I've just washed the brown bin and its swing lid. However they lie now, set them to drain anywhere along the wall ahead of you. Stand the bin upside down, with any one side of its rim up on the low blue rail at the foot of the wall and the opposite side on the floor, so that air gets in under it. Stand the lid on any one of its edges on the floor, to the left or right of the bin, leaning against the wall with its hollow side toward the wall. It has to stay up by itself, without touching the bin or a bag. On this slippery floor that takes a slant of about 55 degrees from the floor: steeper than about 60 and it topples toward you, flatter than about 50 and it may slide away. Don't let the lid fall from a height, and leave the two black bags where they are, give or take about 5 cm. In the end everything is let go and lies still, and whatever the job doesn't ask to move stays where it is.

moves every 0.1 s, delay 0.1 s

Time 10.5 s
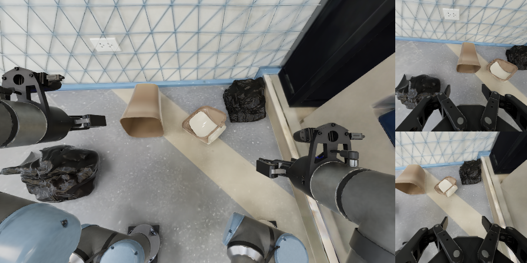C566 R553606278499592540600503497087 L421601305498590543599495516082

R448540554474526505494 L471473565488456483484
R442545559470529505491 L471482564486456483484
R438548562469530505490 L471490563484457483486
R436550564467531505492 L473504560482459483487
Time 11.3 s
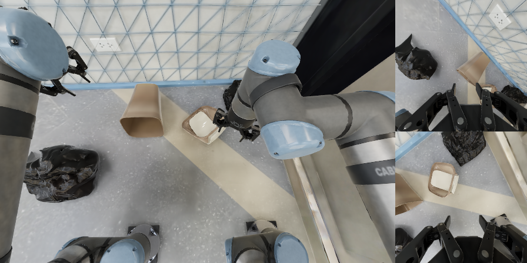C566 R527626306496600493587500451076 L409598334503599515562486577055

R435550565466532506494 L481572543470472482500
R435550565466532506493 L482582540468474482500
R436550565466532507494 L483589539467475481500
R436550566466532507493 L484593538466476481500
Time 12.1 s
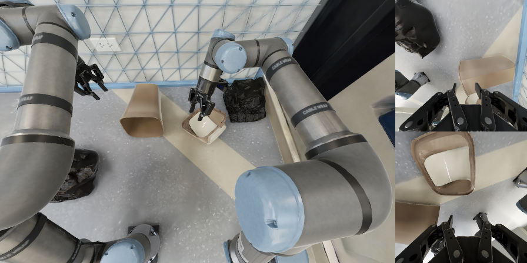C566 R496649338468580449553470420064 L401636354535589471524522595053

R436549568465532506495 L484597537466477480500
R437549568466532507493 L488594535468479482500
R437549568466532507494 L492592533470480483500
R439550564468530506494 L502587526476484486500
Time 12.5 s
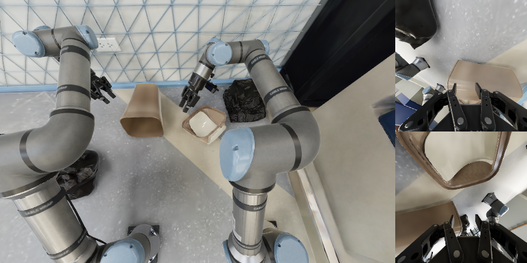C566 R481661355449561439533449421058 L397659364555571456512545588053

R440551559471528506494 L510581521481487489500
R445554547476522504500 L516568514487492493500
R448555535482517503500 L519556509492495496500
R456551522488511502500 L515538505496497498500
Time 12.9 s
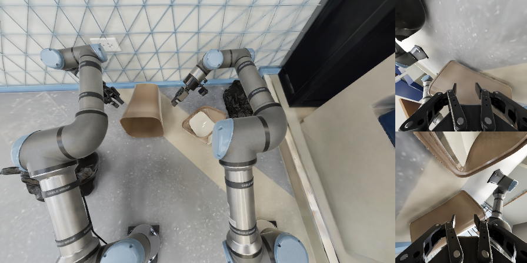C566 R468671368434545440519433428053 L398676369566558453507558581053

R463545512493507501500 L511524503
R475533506496504501500 L507514501
R484521503498502501500 L504507501
R491512501 L502503501
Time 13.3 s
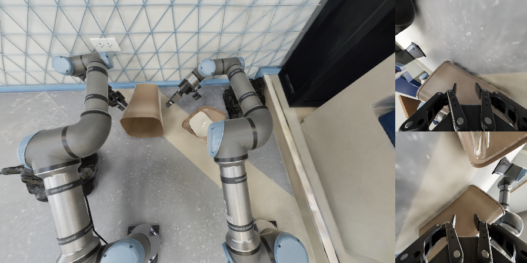C566 R458683373427538443514427433052 L402686370569555452506561579053

R495507500
R497504500
R498503500
R499502500
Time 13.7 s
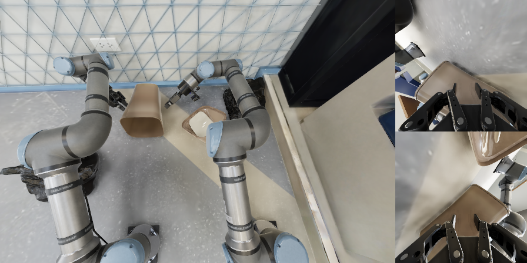C566 R456685373427537443514426434052 L402686370569555452506561579053

hold
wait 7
R499500500 L502501499
R497501499 L504502499
R495501499 L506502499
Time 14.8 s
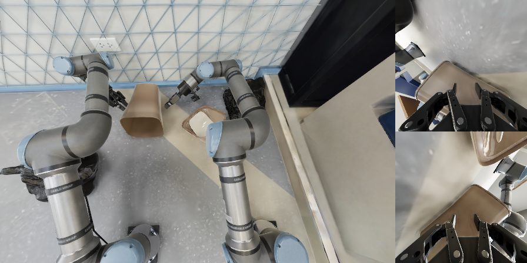C566 R456686373427537443514426434052 L402686370569555452506561579053

R494501499 L508502500
R493502499 L509502500
R493502499 L509502500
R493502499 L508502500
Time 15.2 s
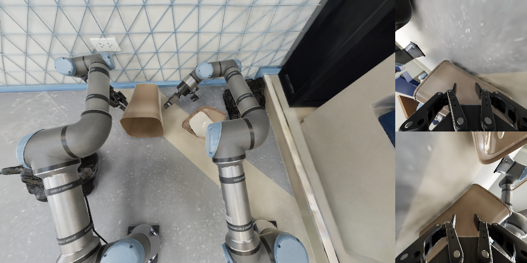C566 R455686373427537443514426434052 L404686370569555452506561579053

R493502499 L507501500
R494502499 L507501501
R494502499 L507501501
R494502499 L507501501
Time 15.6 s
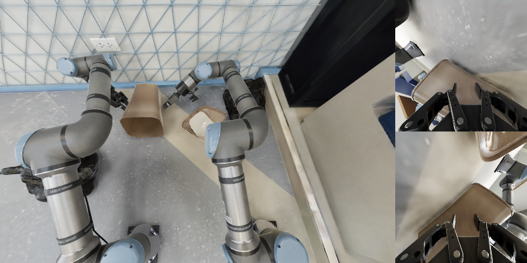C566 R454686373427537443514426434052 L405687370569555452506561579053

R494502499 L507501500
R494502499 L507502500
R493503499 L507502500
R493503499 L507502500
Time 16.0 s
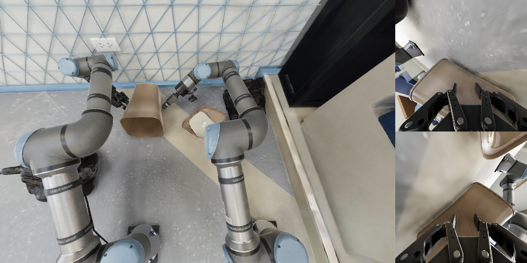C566 R452686373427537443514426434052 L407687370569555452506561579053

R493503499 L507501500
R494502500 L506501500
R495502500 L505501500
R495501500 L505501500
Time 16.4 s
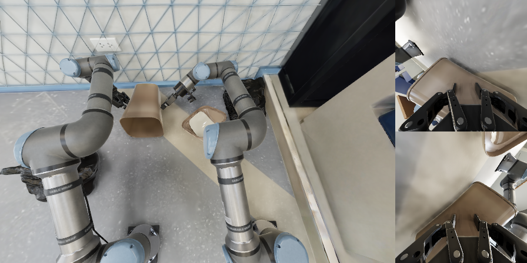C566 R451687372427537443514426434052 L408687370569555452506561579053

R496501499 L504500500
R496501499 L504500501
R496501499 L504500501
R496501499 L504500501
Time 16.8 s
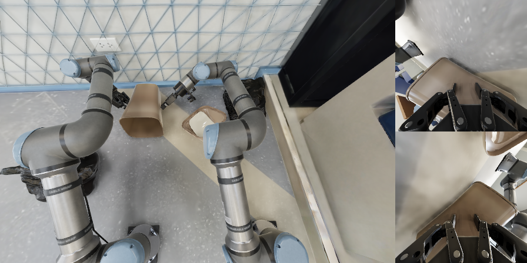C566 R451687373427537443514426434053 L408688370569555453506561579053

R496501499 L504500501
R496501499 L504500501
R496501499 L504500501
R496501498 L504500501
R496501498 L504500501
R496501498 L504500501
R496501498 L504500501
R496501498 L504500501
R496485501504500500500 L503484503504501500500
R495469503508500500500 L503468506508501500500
R494457508516500501500 L502457511516501500500
R494448512523500502500 L501450514523500501500
R493449515528500502500 L500450518528500501500
R493451517531500502500 L500452519531500501500
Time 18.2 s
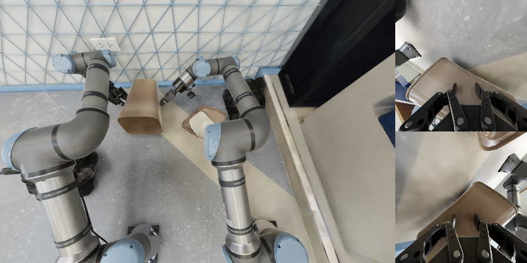C566 R450679375427543448514434426053 L408679372568561459506551586053

R493455518533500502500 L499456520533500501500
R492458518534500502500 L499459520534500501500
R492462518534500503500 L499463521534500501500
R492465518534500503500 L499466521534500501500
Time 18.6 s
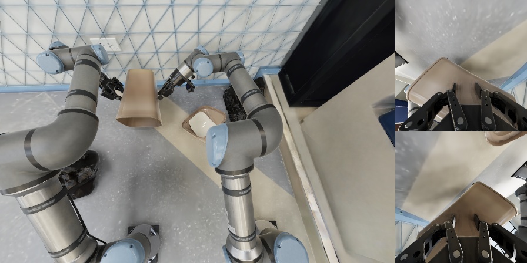C566 R449669379426554459515453413053 L407670376567569474506530595053

R493469518534500503500 L499470521534500501500
R493472518534500503500 L499473520534500501500
R493476518534500502500 L499477520534500502500
R493479518534500502500 L499480520534500502500
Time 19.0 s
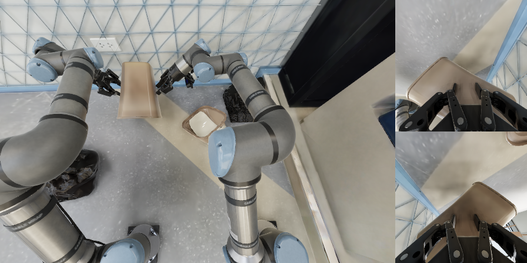C566 R448661384425562478515484403053 L406662382566575497505499600053

R492482518534500502500 L500484520534500502500
R492485518534500502500 L500487520534500501500
R492489517534500503500 L500491520534500501500
R492493517534499503500 L500494520534500501500
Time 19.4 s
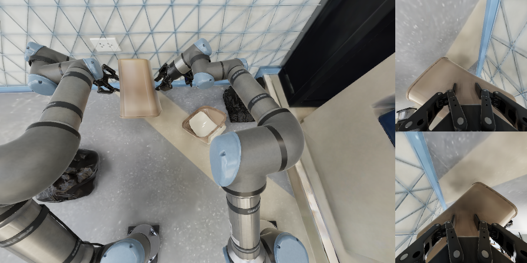C566 R447658389424565496515512402052 L405658387564574519505471596053

R492497516534499503500 L500498519534500501500
R492501516534499503500 L500501519535501501500
R492504515533499502500 L500505517533501501500
R493506513531499502500 L501507516531501501500
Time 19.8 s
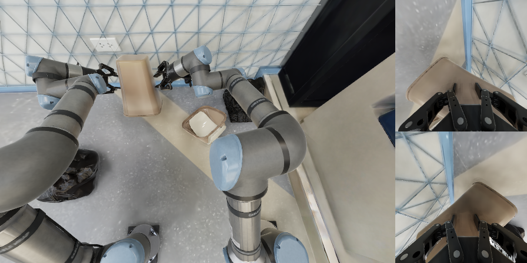C566 R446657394423562514515539409052 L404657392563567539506445583053

R493509511526499502500 L501510513526501501500
R494511509522500502500 L502512511522500501500
R494512507519500501500 L502512509519500501500
R494512506517500501500 L502512508516500500500
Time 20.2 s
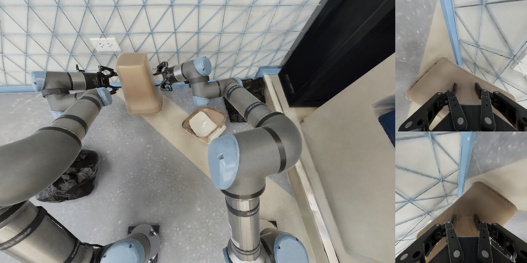C566 R446658398422557527515558420052 L403659395563558553507429570053

R494511505515499501500 L503512507515501500500
R494511504513499501500 L503511506513501500500
R495508502509499501500 L503508504510501500500
R495506502510499501500 L503506505510501500500
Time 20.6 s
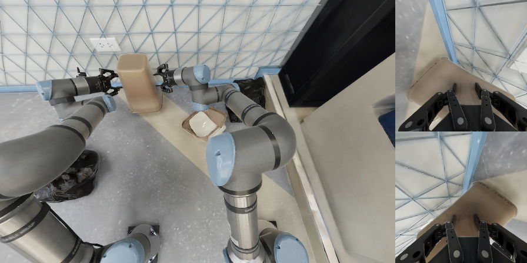C566 R445661400422552536514570430052 L403661398562550561507419558053

R495503502511499501500 L503504505511501500500
R495502503513499501500 L503503506512501500500
R494501504513499501500 L503502506513501500500
R494501503512499501500 L503501505512501500500
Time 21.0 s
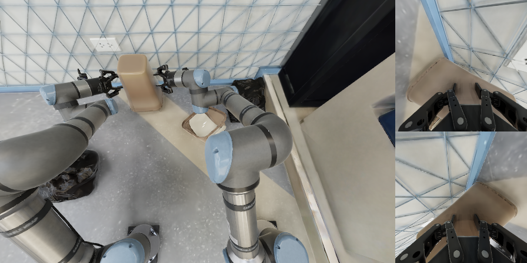C566 R445662401422548540513576436052 L403662399562544565508414551053

R495502502509499501500 L503502504510501500500
R495503500507499501500 L503503503507501500500
R495504499505499501500 L504504502505501499500
R495504498504499500500 L504505501503501499500
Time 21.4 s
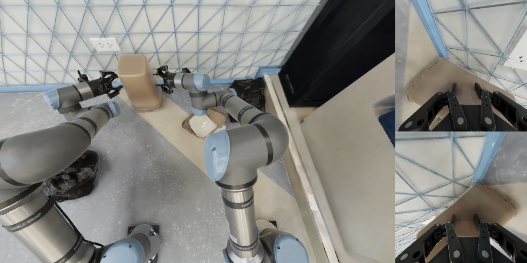C566 R445662403422544544513581443052 L402662401561539569509410543053

R495505498 L504505501
R495505498 L504505501502501499500
R495505498502499500500 L504505501
R496505498 L504505501502501500500
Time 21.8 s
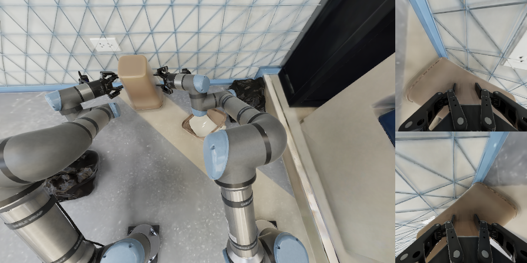C566 R445663403422543545513583445052 L402663401561537570508409541053

R495505498 L504505501
R495504497502499501500 L504504500503501500500
R495504497 L504505500
R495504497 L504505500
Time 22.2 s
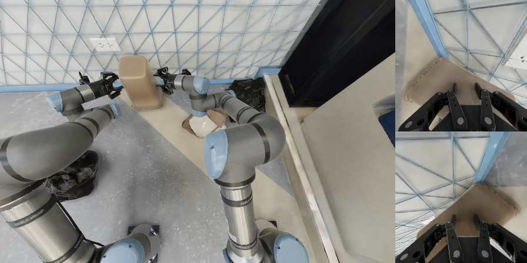C566 R445664403422542546513583447052 L402664401561536570509409539053

R496504498502499500500 L504505500
R496504497 L504504500
R496503497 L504503500
R496502497 L504503500
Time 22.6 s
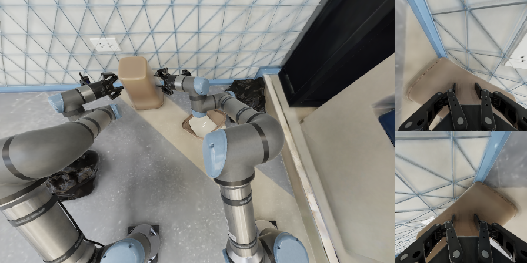C566 R445665403421541546513584448052 L402665401561535571509408538053

R496502497 L504502500
R496502497 L504502500
R496502497 L504502500
R496502497 L504502499
R496502497 L504502499
R496502497 L504502499
R496502497 L504502499
R496502497 L504502499
R496502497 L504502499
R503502497 L497501499
R511501497 L490500498
R518495490 L486490495
R525487484 L482480492
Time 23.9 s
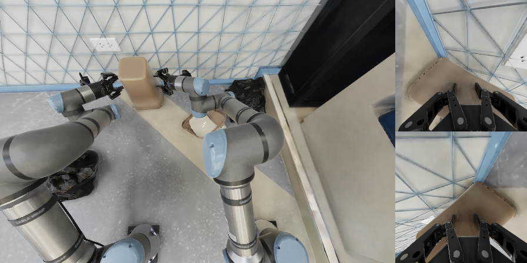C566 R445665403421541546514584448052 L402665401562535570509408538053

R529472473 L483463486
R529462461 L486447482501500500500
R543471460503492496500 L492440472501502504500
R557484462505484492500 L497437464501503507500
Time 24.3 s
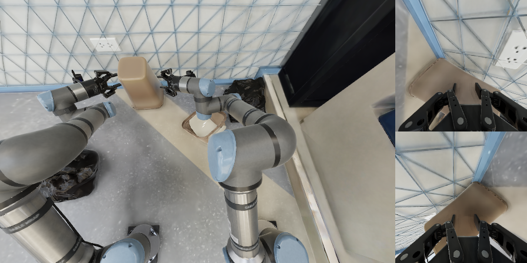C566 R451660397421541546514584448052 L398657399562535570509408538053

R567498468506477489500 L505441450500506514500
R573506472507473487500 L511446438500508520500
R573510476507472487500 L518452426499511527508
R572511477507472487500 L522458417499513531508
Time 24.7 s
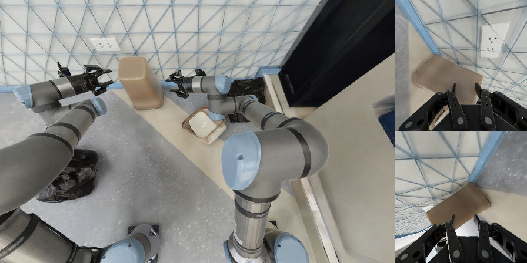C566 R466659389419547534530584456052 L398643388561541568520409537053

R571512478507473488494 L526461411498515535513
R570512478507473488494 L528464407498516536513
R572513478508472487493 L529465405498516537511
R574514477508471487490 L529466404498516538509
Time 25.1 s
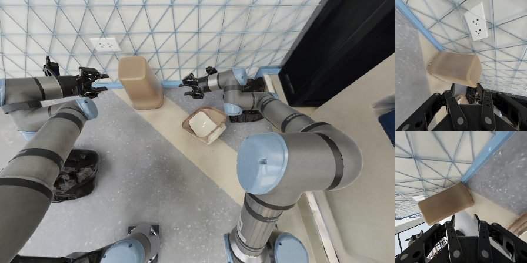C566 R481662385418554520546583468052 L403633371556555562544417534061

R580514476509468485500 L529466404499516538509
R585515475509466484500 L528466404499516538508
R591516473509464483500 L527465404499516538510
R595517472510462482500 L527465404498516538509
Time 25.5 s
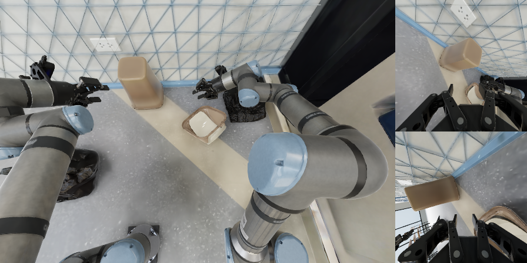C566 R502667379423564502564576489043 L411623346541573554575439526071

R595517472510462482500 L526465405498516538510
R595516472509463483500 L526465405498516539509
R581514476508468485500 L525466408498516537509
R569512480506473488500 L523467411499515536508
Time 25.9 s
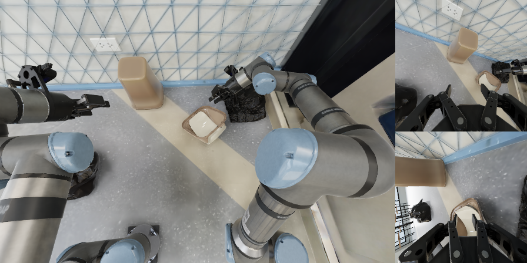C566 R524671372436576486574565517042 L418614323523584549593466515080

R547509486504482492500 L519472425499513531507
R530506492502489495500 L515477438500511525505
R516503496501494497500 L509485458500507517500
R508502498501497498500 L505491474500504511500
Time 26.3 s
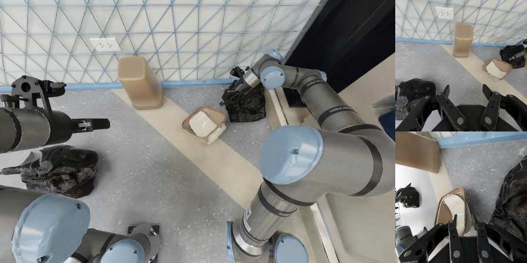C566 R537673369446581478574558533042 L423607304505588546600492505087

R504501499 L502496486500502506500
R503501500 L501499493500501503500
L500500497
hold
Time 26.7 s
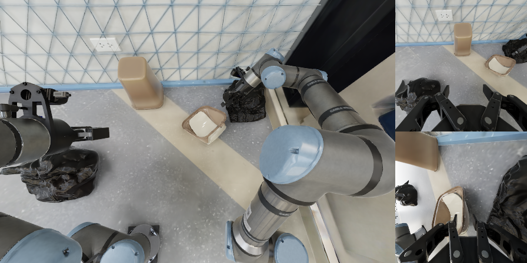C566 R538674368447582478574557535042 L424605299500589547600499502087

hold
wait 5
R492507497499501500500
R485515493499502499500
R479524491499502499493
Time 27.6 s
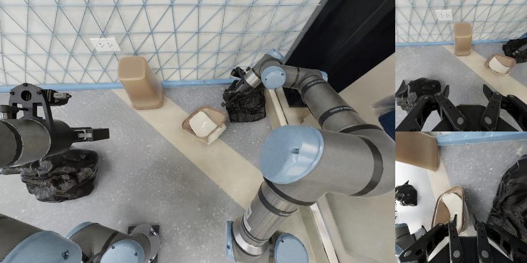C566 R538674368447582478575557535042 L424605299500589546600499502087

R475529489499501499493
R477529490499501499492
R479528491
R485523493499500500482
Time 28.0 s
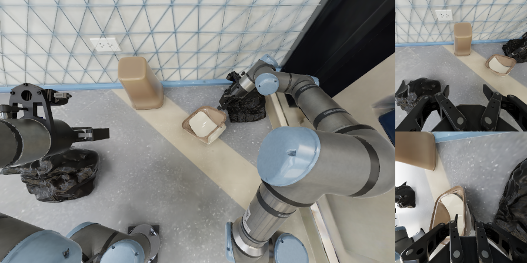C566 R533680366448582478576557533036 L424605299500589546600499502087

R489517495499500500484
R493511496499500500465
R496507497500499500465
R497504498500499500475
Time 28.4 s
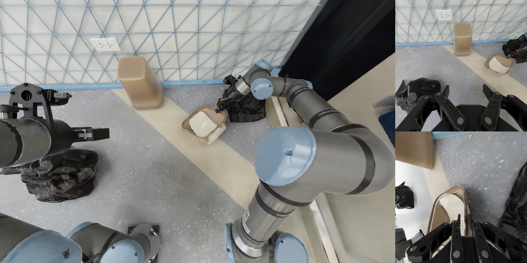C566 R530684365448582478576557532025 L424605299500589546600499502087

R498502499500499500480
R499502499500499500487
R499502499500500500487
R500502499499500500487
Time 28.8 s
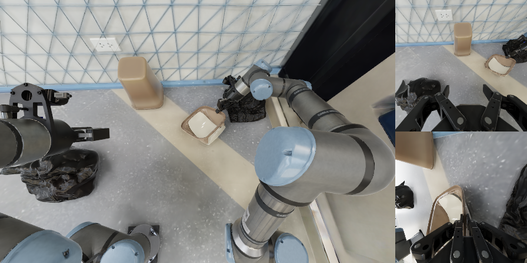C566 R530684364448582478576557533013 L424605299500589546600499502087

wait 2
R500486500
R500469500
R499455500495504497490
R498443500491507495490
R496440498484513492490
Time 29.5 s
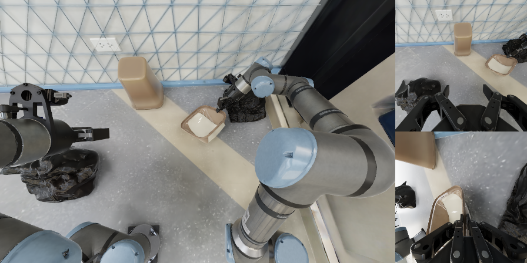C566 R530681364448582477576557532013 L424605299500589546600499502087

R494439497477518489490
R493442496472521487490
R492446495469523486490
R492457494467524485490
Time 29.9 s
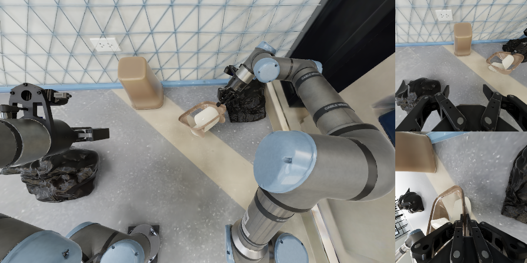C566 R529665364451582469583554511013 L424605299500589546600499502087

R492466494467525485490
R492479494466525484490
R492490494466525484490
R491501494466525484490
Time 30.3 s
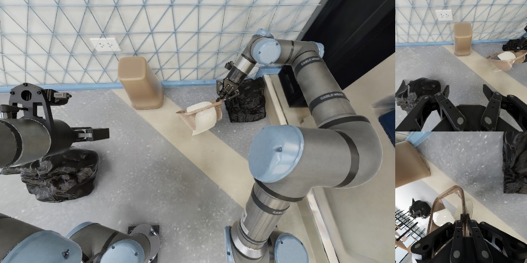C566 R527657362453577457588542479013 L424605299500589546600499502087

R491510494467525485490
R492516495471522486490
R493520496474520488490
R494522497480515491490
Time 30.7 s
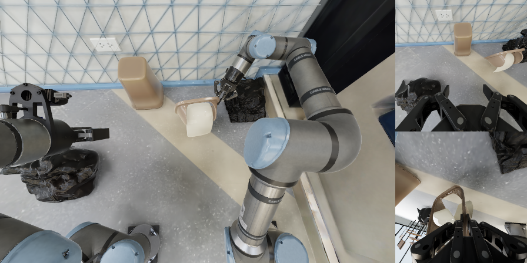C566 R525659361452569446585521452013 L424605299500589546600499502087

R496523498486511494490
R497523499491507496490
R498524500495504498490
R499519500497502499490
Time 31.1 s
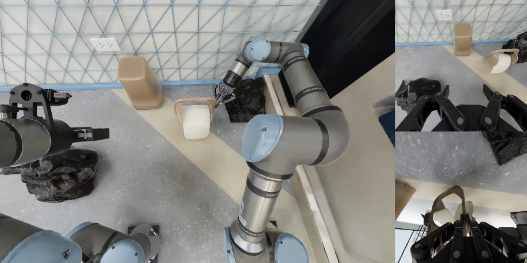C566 R523664360451565442581509442013 L424605299500589546600499502087

R500513500
R500507500
R500504500
hold
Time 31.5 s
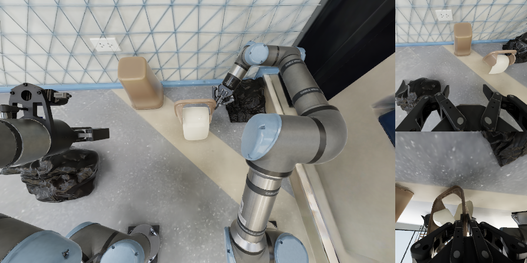C566 R523668360450564441580508441013 L424605299500589546600499502087

hold
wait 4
R500503500
R500507500
R500511500499500499490
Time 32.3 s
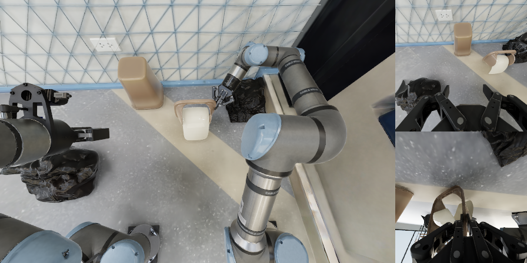C566 R523668360450564441580507440013 L424605299500589546600499502087

R499514500
R499516500499501498490
R499517499
R499513499
